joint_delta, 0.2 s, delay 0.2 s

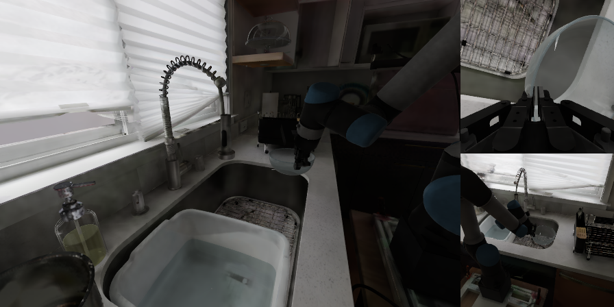R joints -208 -90 147 -167 -106 -53, 375 -125 83, 16 -39 -90, 34 -84 43, 4. Camera 334 544 368, 40 -85 -35, -91 -42 -2

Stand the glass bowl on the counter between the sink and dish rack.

R300491548434528417496
